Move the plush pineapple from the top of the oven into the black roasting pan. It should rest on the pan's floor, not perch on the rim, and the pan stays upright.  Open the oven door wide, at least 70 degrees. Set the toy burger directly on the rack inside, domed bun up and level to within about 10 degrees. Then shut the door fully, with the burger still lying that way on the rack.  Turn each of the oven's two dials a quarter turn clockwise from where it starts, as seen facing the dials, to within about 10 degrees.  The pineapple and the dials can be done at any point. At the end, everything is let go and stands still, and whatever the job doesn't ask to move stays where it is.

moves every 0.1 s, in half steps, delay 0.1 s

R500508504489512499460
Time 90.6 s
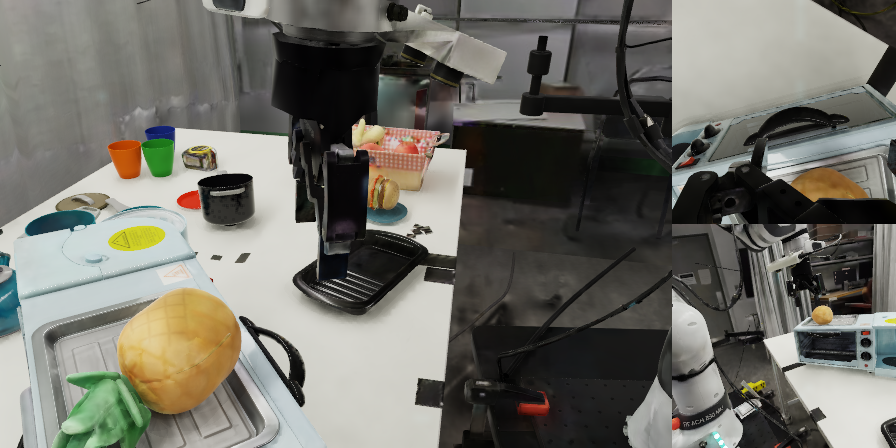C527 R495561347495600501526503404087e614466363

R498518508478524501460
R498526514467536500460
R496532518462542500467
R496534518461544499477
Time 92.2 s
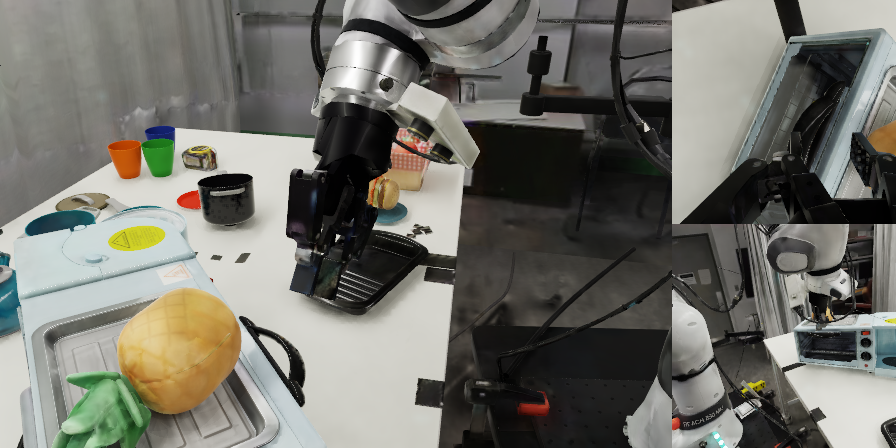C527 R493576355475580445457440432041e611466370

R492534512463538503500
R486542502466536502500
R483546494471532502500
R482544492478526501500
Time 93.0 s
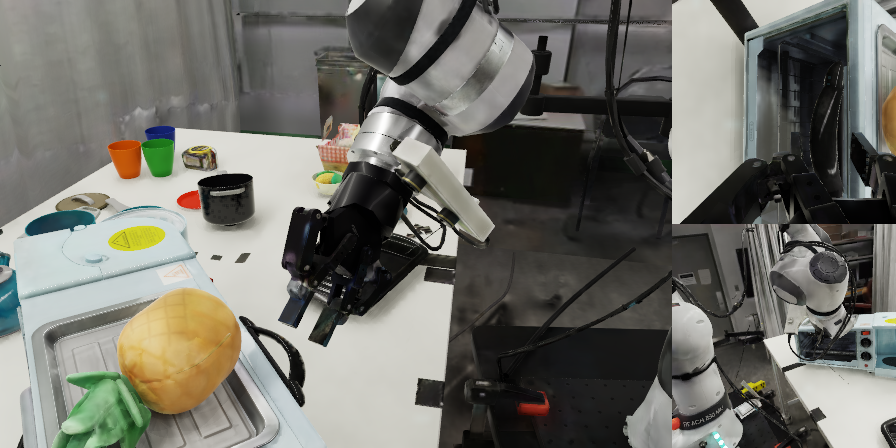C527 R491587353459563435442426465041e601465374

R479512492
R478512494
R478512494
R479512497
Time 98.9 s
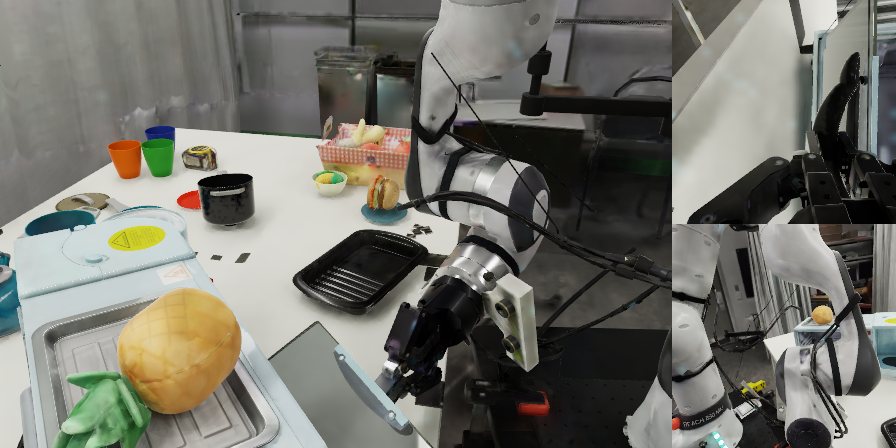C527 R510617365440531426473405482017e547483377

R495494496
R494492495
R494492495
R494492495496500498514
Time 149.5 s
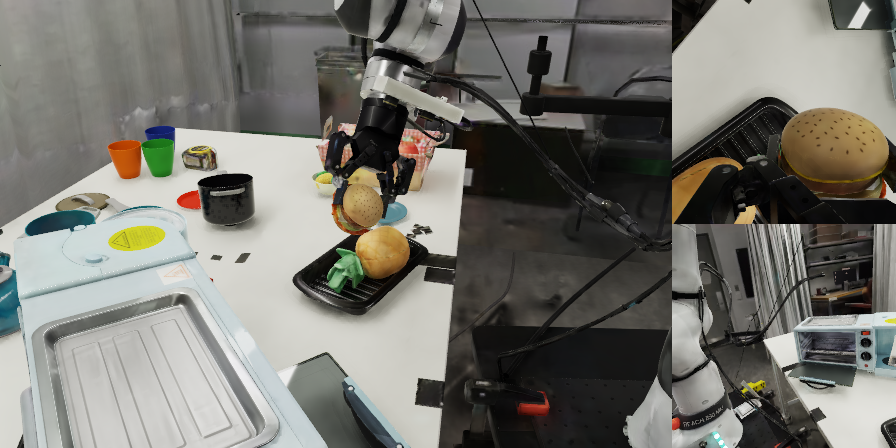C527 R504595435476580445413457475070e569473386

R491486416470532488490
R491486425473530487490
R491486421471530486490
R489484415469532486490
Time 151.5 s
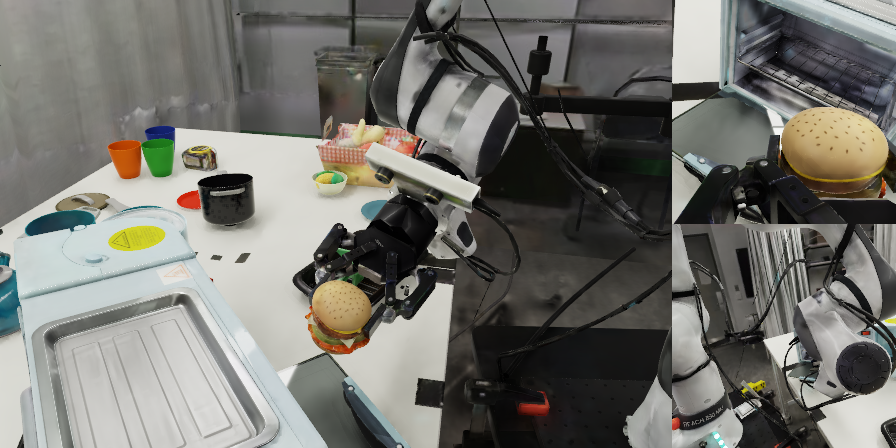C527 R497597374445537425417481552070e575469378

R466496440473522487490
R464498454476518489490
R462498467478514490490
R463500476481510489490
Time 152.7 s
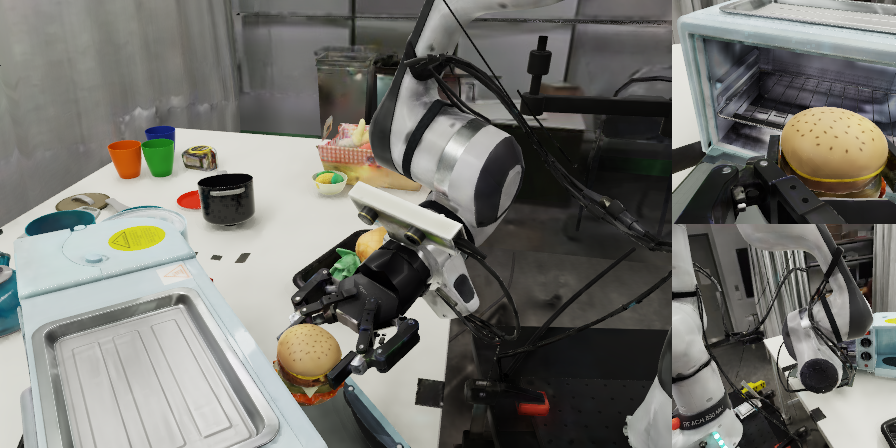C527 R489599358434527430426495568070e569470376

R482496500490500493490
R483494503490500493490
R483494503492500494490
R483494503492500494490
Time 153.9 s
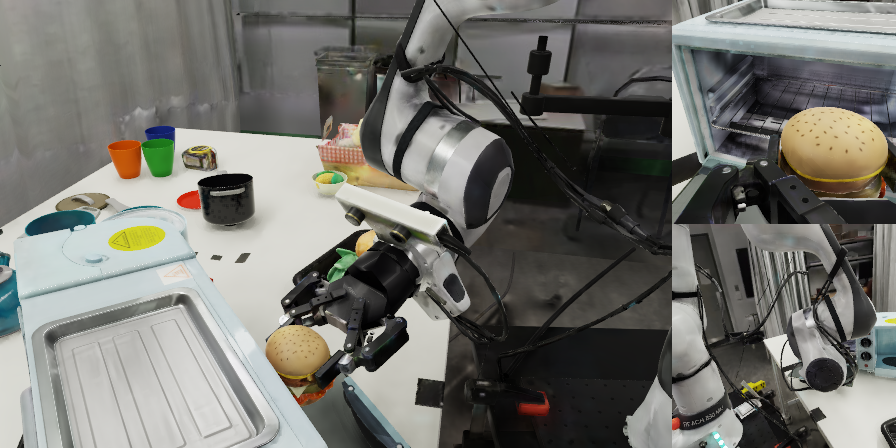C527 R486599358434526429427500568070e567471375

hold
R485500480
R468502461
R449504443
R439508436
R438514438
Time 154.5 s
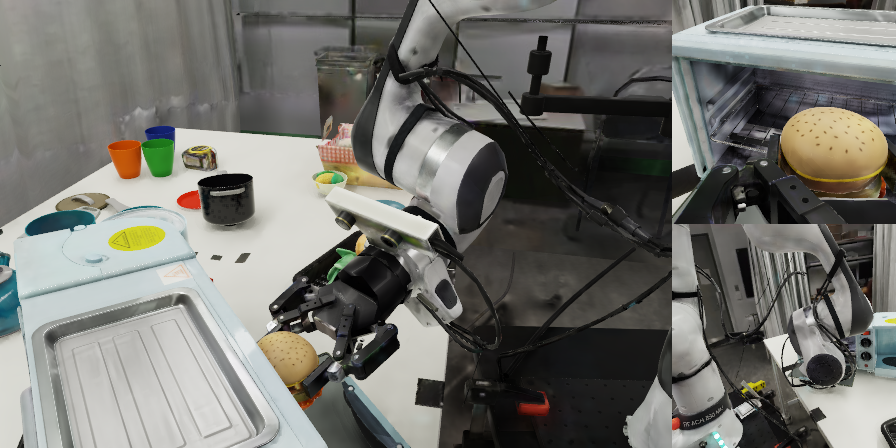C527 R482598353435525428426500567070e566471374

R441516446
R452516462
R458516472
R465516479
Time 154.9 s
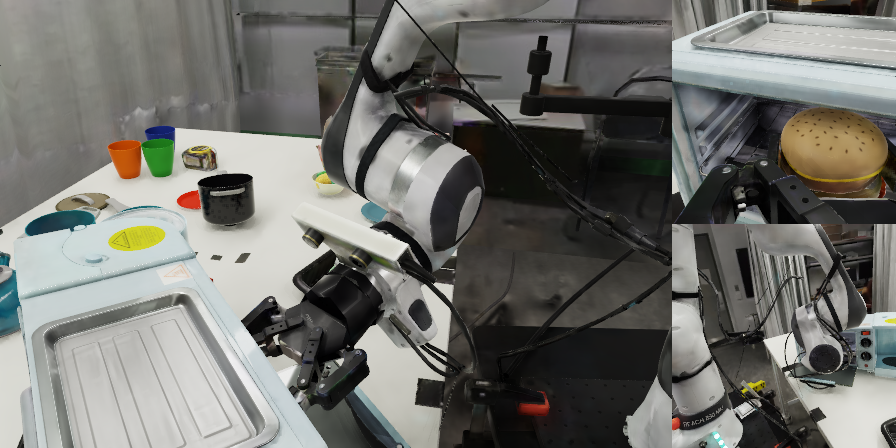C527 R475598343436524427425500566070e562473371

R468516483
R474516485
R477514487
R478514490
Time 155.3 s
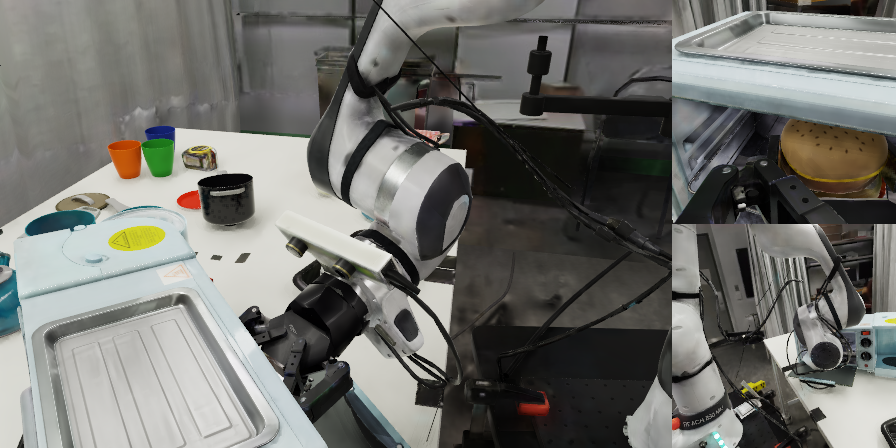C527 R471599340435524428425500566070e560473370

R478514490
R478514490
R482514492
R486514496
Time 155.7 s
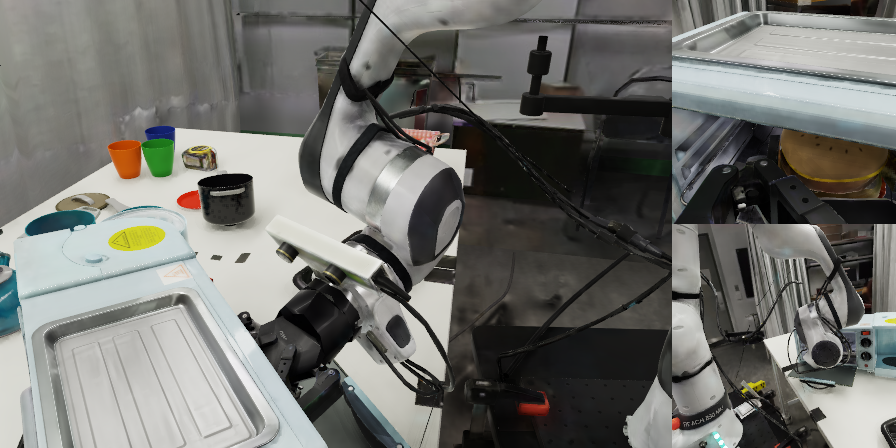C527 R469599338435524428425500567070e559474369

R489514499
R492512503
R492510503
R494510504
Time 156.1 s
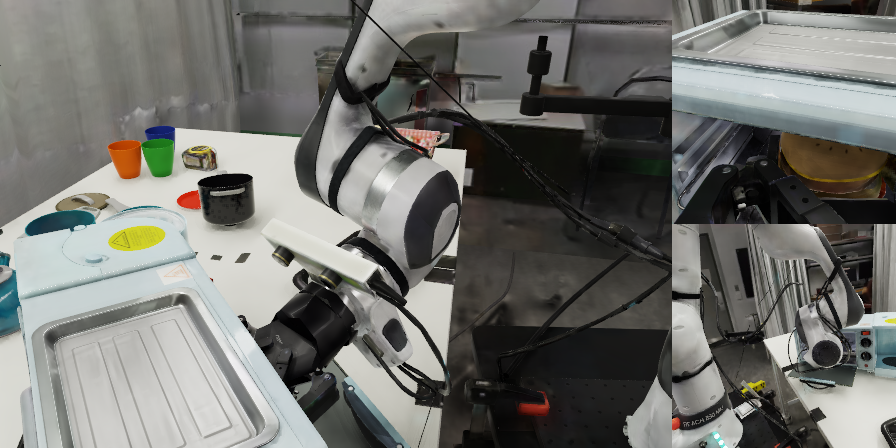C527 R469600338436524428425500566070e558474369

R494510504
R495508502
R497506501
hold
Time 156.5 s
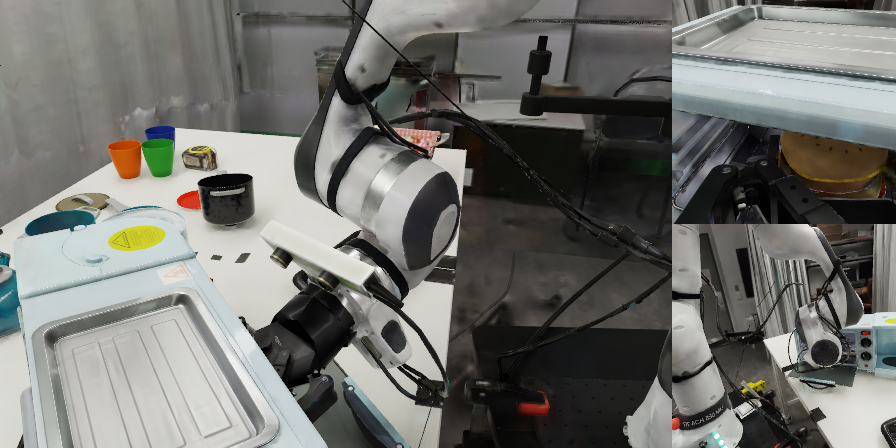C527 R468601338435526429426500568070e558474369

hold
hold
R500500500500500500518
R500500500500500500518
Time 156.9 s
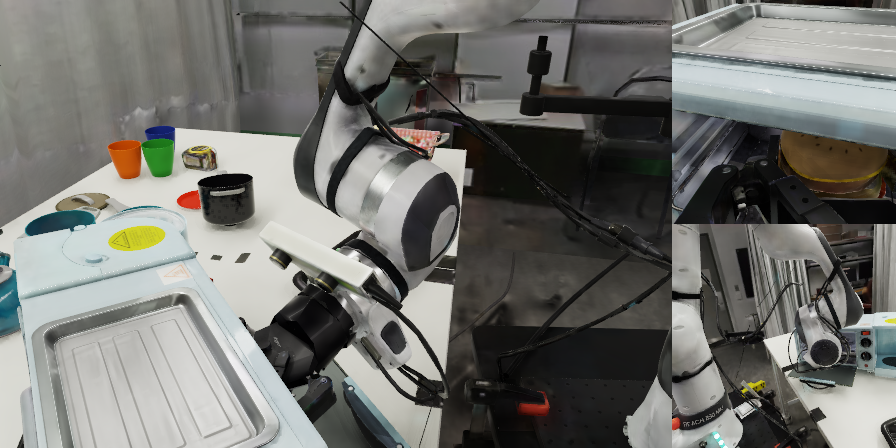C527 R468601338434526429427500568070e558474368

R500500500500500500518
R500500500500500500511
hold
hold
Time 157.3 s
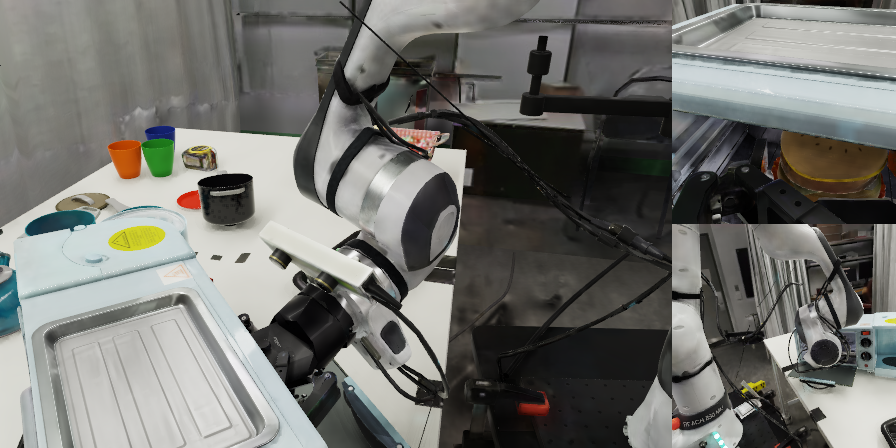C527 R468601338434526429427500568088e558474369

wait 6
R517500517
R532500535
R551500552
R568498567
R580488575
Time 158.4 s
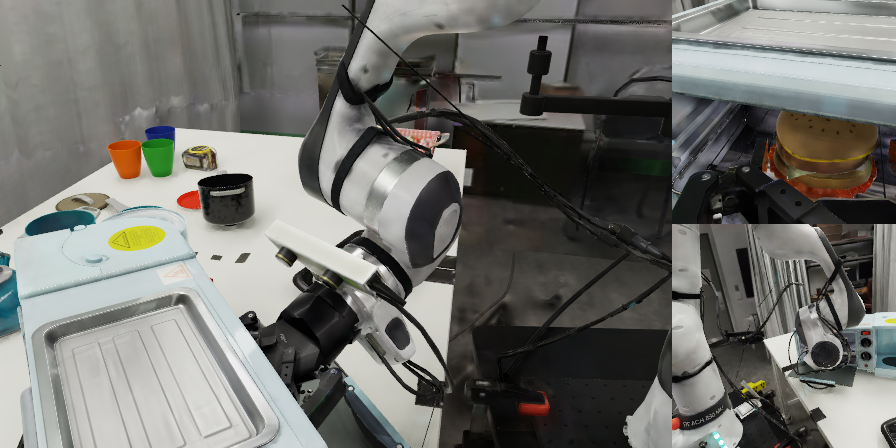C527 R471603343434528430427501569087e558474370

R581478571496498505500
R576470560497498507500
R558468536497496507500
R553468525498496508500
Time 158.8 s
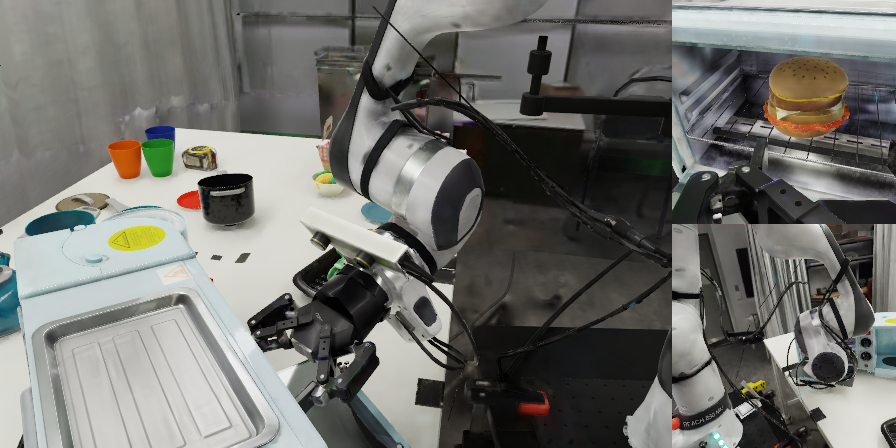C527 R479604354434529431428502569087e560474374

R547470518498496508500
R547470518498496508500
R546472519498496508500
R543472518498496508500
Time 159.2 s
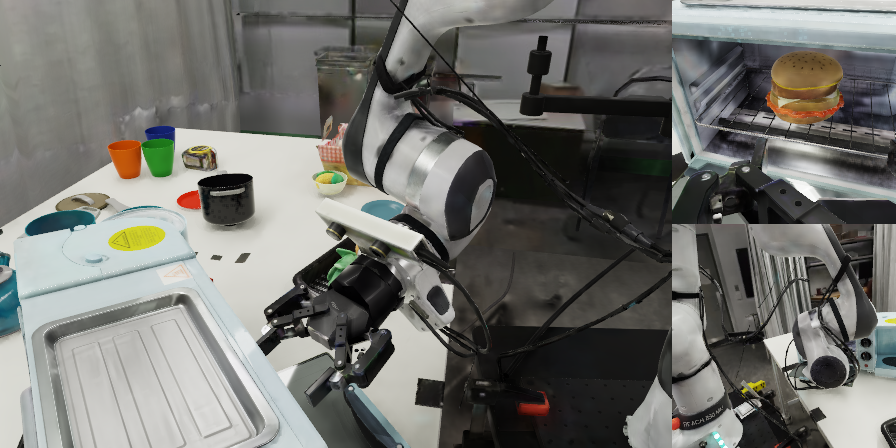C527 R483603357434529430428502569087e562473375

R540472514498496508500
R537472511498496508500
R537472511498496508500
R537472511497498507500
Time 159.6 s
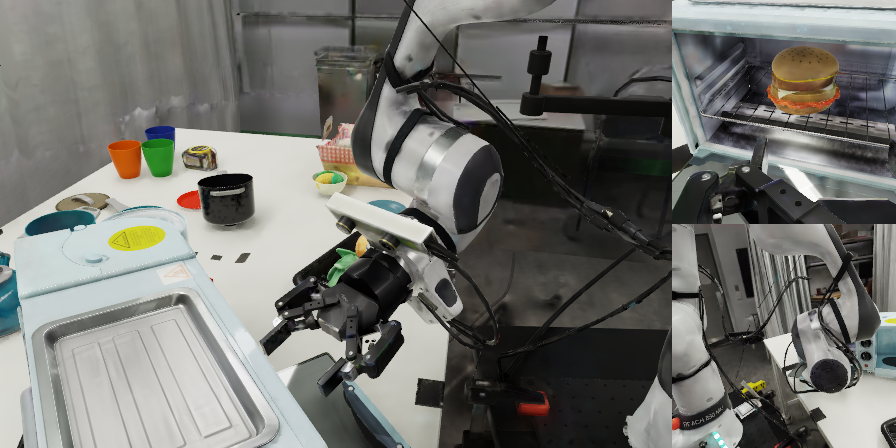C527 R485603360435529430427502569087e564473377

R534472507496498509500
R530474503496498509500
R526474497498496508500
R524476496498496508500
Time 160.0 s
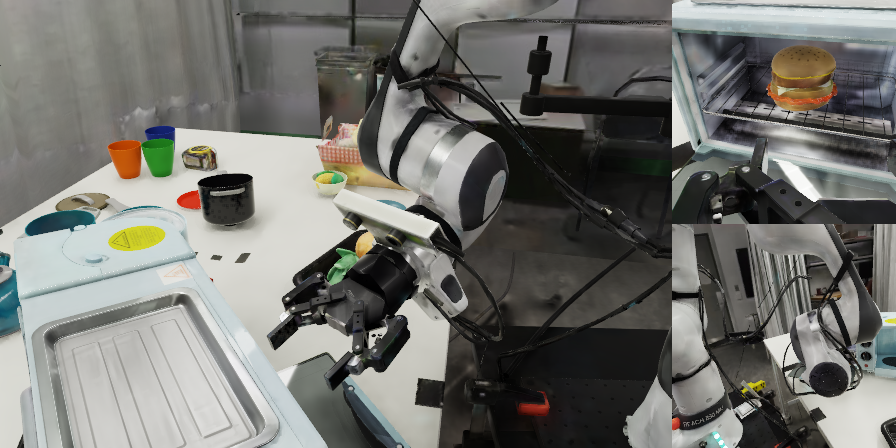C527 R486603362434529430428502569087e564472377

R522476495498496508500
R522476495498496508500
R521478499499498506500
R515484500
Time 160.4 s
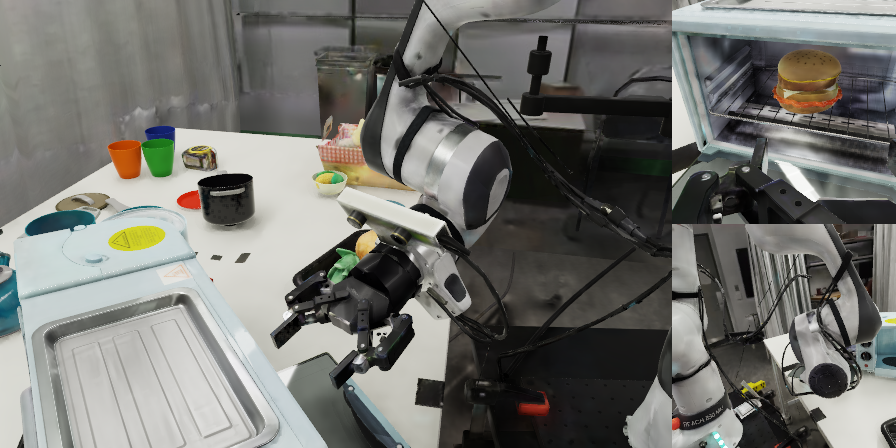C527 R488601361435527429427501568087e565472377

R509490500
R503494499
hold
R498504499
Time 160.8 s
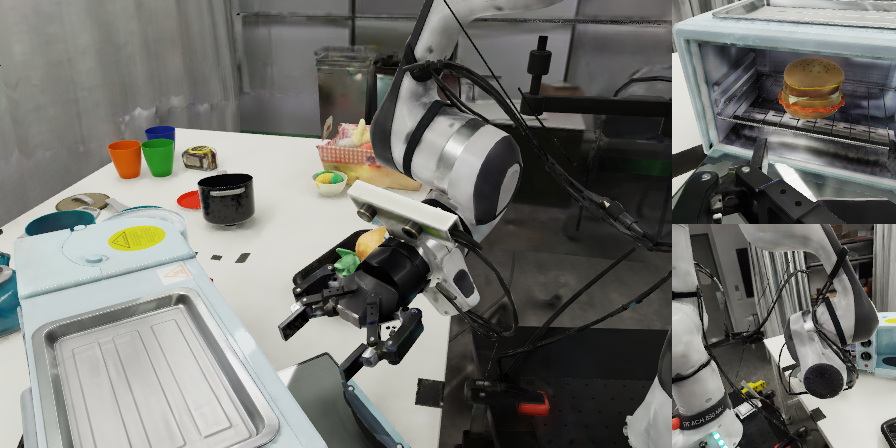C527 R489599361434526429427500568087e568471377

R498506499
R498506499
R508518526504498495460
R518530551509498491460
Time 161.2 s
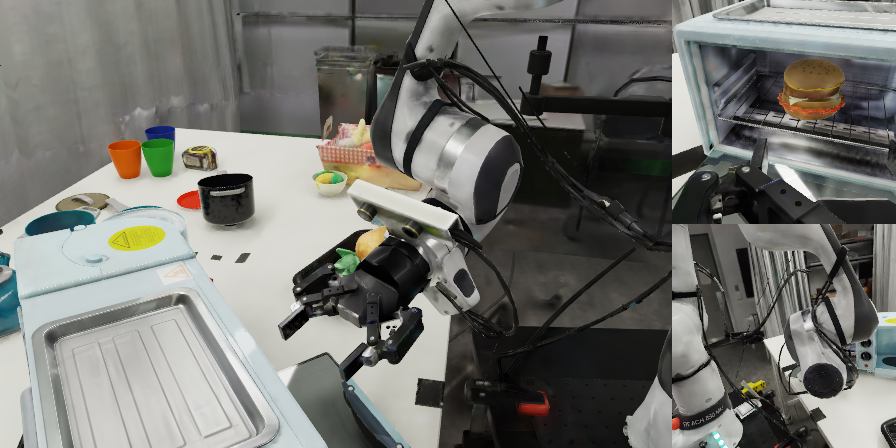C527 R490599361435526429426500568084e568471378

R526540576513498486460
R516536569512500488460
R514540573513500486460
R515546576514498484460
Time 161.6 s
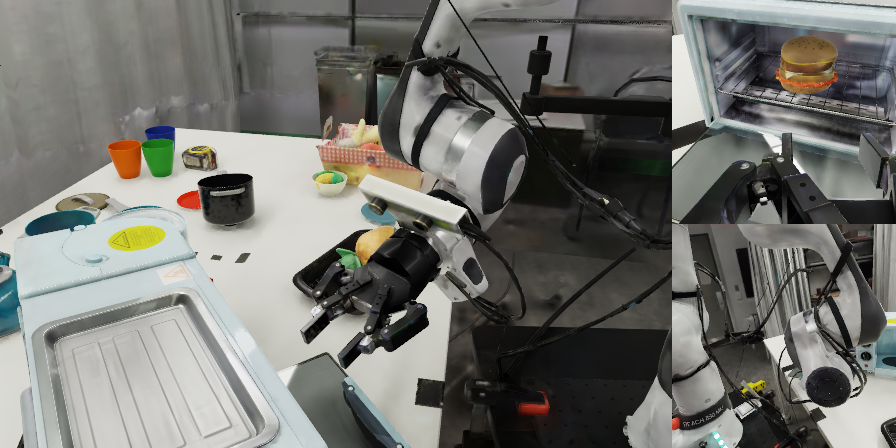C527 R495602370436532430426498567043e569471379

R520554584516498481460
R512544569510498483467
R512546574510500483477
R515550577511498481488
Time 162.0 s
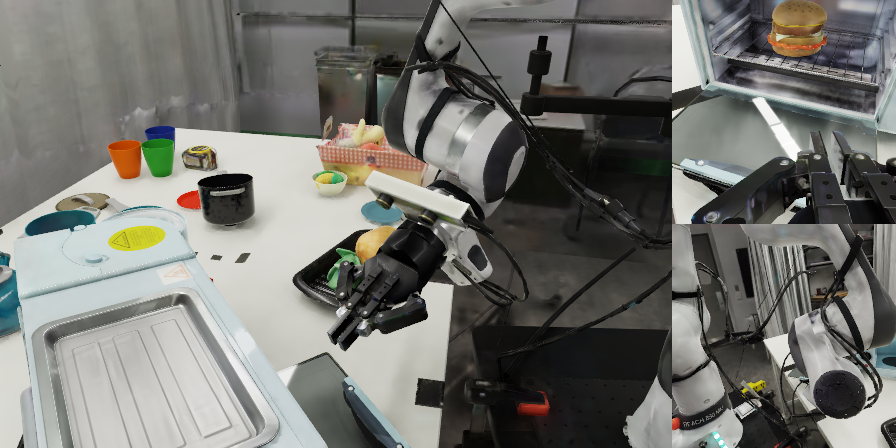C527 R498606378438539432425497566007e569472381

R518556588514498480500
R512546569510500483500
R501564555508500484500
R494582541508500484500
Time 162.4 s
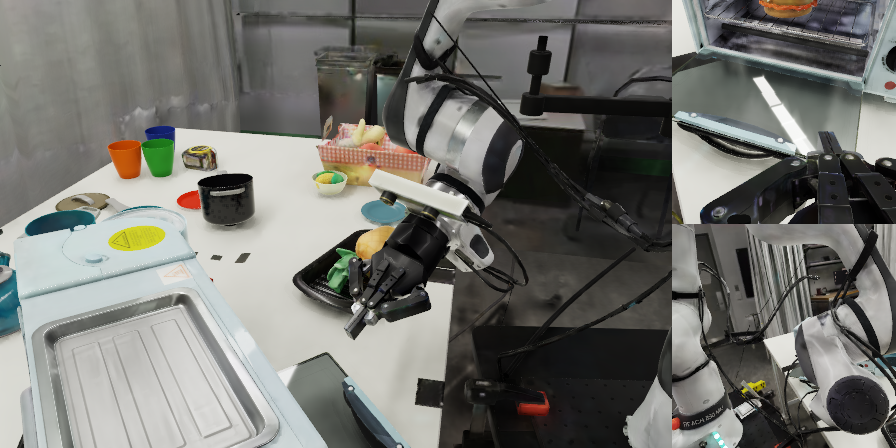C527 R502612389441547435425497566000e566474384

R491580529508498484500
R477588507506498487500
R462592487504498491500
R448584469504500495500
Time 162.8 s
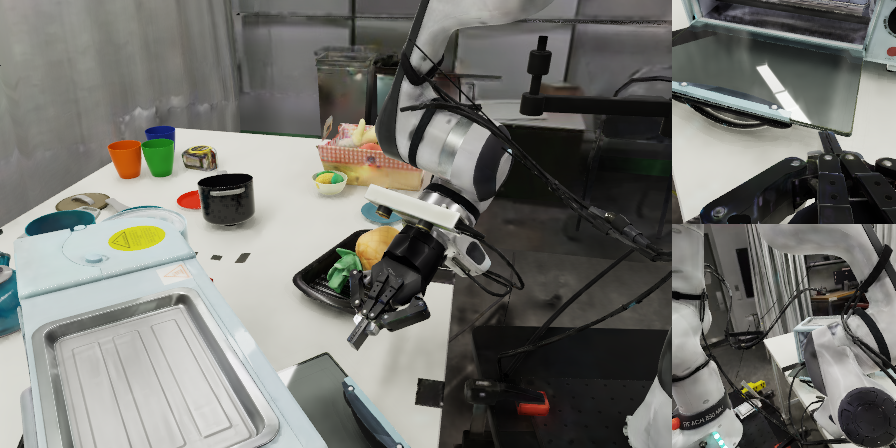C527 R502619391443551435424500565000e561477386

R443574458
R454556470
R500500500500500500500
R500500500
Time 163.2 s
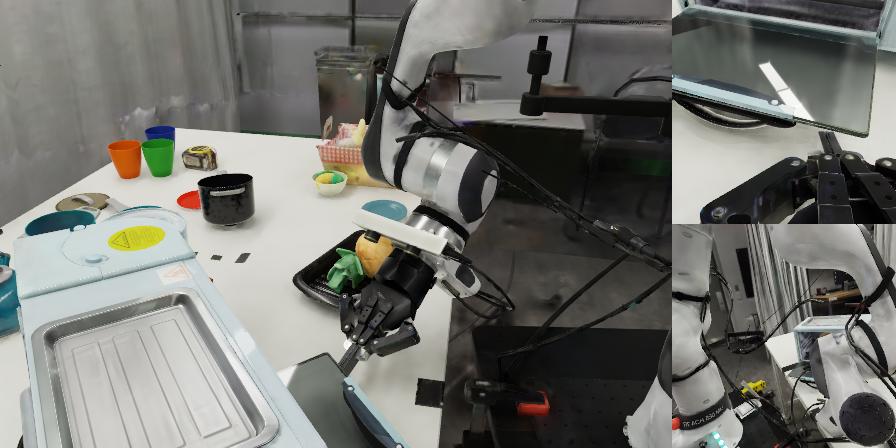C527 R499625386444551435424501565000e555480387

R506500505
R503500504
hold
hold
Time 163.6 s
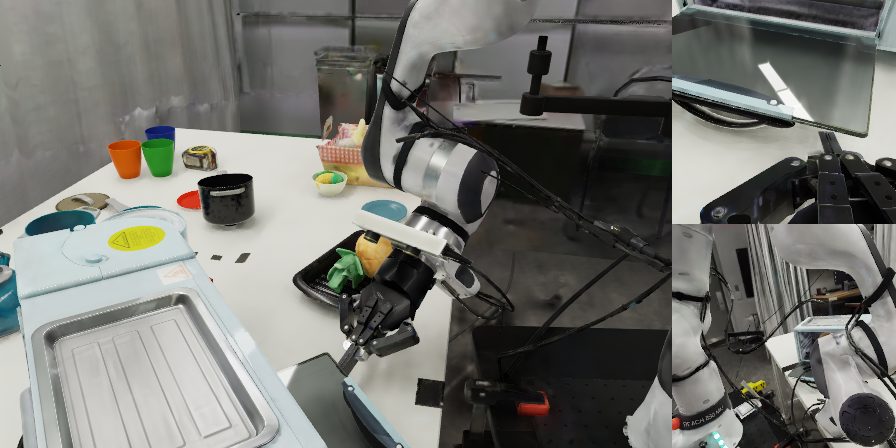C527 R499625387444551435424501565000e555481387

hold
R504506502
R505514504503500499500
R504522506
R505530509
R503528508
R501526507
